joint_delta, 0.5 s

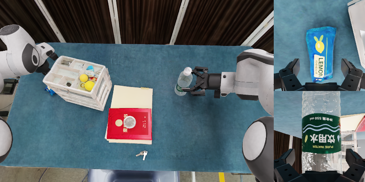R joints -14 32 -9 -116 74 103 -10, 571 -259 124, 23 88 -41, -96 27 3, 85. L joints 16 37 -1 -100 2 130 6, 614 414 63, -12 -1 -99, -61 -79 8, 70. Camera 243 -28 859, 35 0 -94, -1 -100 0

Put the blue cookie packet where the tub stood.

R471485481509466462508500 L500500500500500500500499
